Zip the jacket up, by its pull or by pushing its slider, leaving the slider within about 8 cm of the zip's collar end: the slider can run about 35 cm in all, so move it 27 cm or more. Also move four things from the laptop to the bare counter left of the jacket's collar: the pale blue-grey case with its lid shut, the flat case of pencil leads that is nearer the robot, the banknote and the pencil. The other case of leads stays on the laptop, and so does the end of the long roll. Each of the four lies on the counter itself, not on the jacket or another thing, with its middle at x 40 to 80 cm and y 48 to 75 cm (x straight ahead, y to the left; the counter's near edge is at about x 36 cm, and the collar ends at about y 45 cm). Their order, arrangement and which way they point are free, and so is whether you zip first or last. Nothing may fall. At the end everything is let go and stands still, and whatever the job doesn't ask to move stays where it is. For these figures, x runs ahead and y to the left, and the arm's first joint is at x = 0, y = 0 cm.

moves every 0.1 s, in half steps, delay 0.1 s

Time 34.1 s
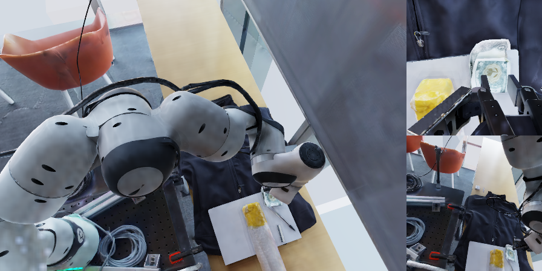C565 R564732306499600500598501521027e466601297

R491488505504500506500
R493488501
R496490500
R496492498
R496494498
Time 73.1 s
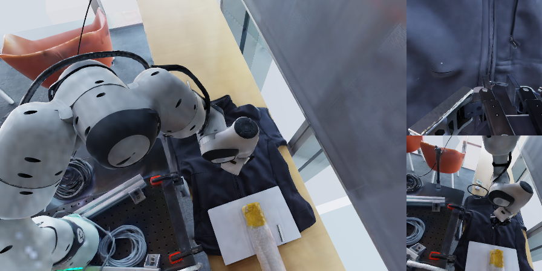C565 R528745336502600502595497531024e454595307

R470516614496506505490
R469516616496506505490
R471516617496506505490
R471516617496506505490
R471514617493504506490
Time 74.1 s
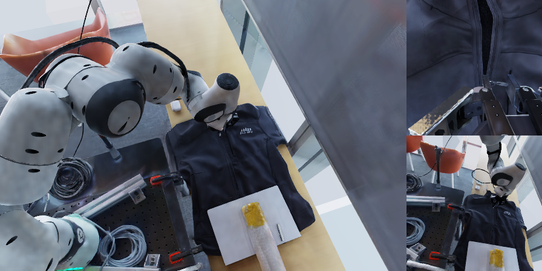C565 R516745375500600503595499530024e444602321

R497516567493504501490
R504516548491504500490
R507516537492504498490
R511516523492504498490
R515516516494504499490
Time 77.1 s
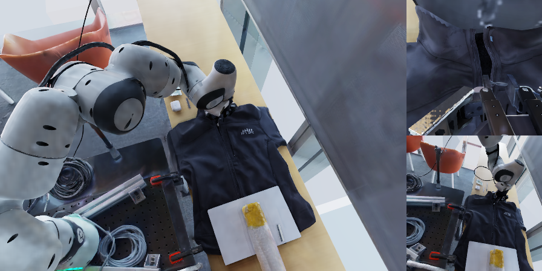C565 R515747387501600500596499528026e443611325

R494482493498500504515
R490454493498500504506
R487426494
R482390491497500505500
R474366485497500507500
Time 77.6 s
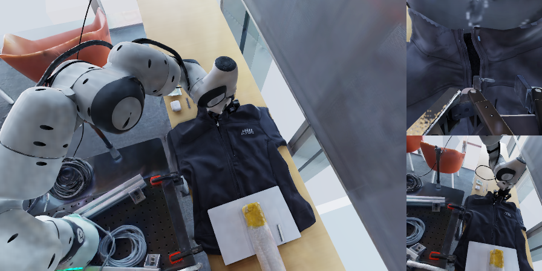C565 R518742388504600502596496528045e442608324

R466366479495500511500
R461374475494502513500
R461406470494502513500
R461434470492502512500
R461466470492500512500
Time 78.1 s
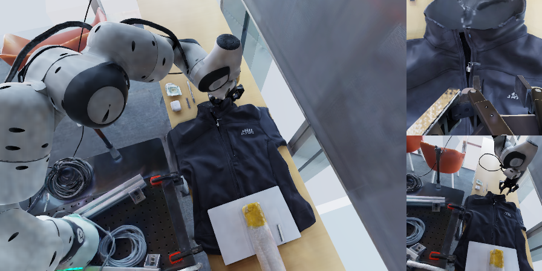C565 R519719390505600503596495528045e438595321

R462484473492500512500
R466494475493500510500
R469496476493500510500
R470494479493500510500
R472494480494500508500
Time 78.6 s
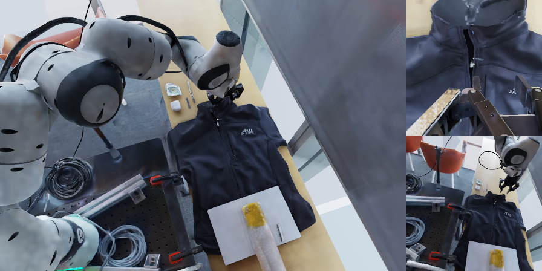C565 R518718388504600502596496528045e438593320

R475492483497500507500
R481492489497500505500
R490494493
R496498498
hold
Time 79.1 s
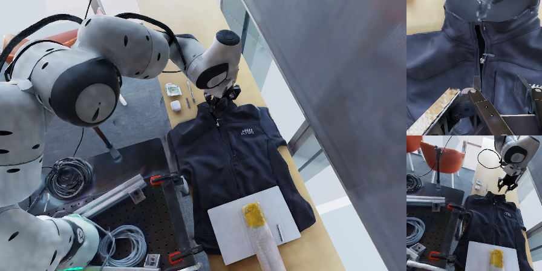C565 R514717386500600500596500528045e437591319

R502504501
R504504502
R503504504
R503502504
R503502504
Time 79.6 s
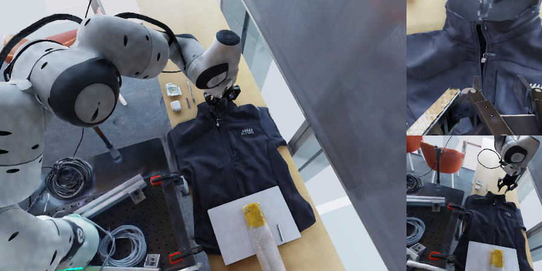C565 R514717386500600500596500528045e437590319

R503502504
R503502504
R503502504
R503502504
R503502504
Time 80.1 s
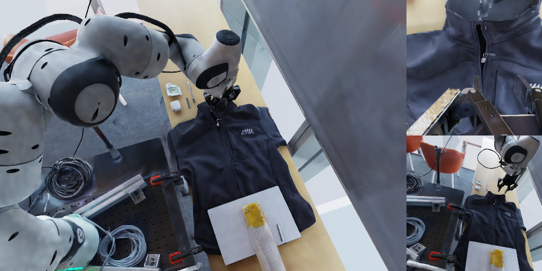C565 R514717386500600500596500528045e437590319

R503502504
R503502504
R503502504
R503502504
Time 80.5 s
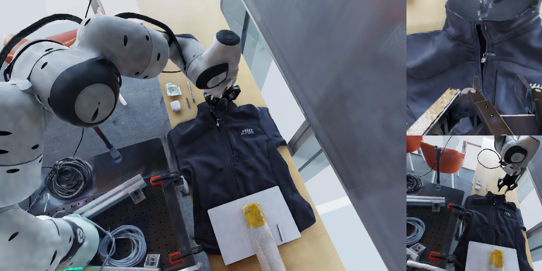C565 R514717386500600500596500528045e437590319

R503502504
R503502504
R503504504
R504504502
done
